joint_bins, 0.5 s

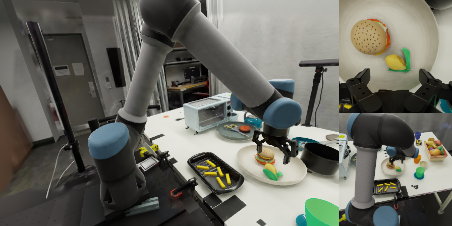R joints -212 -61 109 -138 -90 -34, 551 -184 89, -1 1 -100, 3 -100 -1, 85. Camera 9 -432 478, 41 86 -30, 87 -47 -14

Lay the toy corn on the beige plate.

128 126 128 131 128 128 255
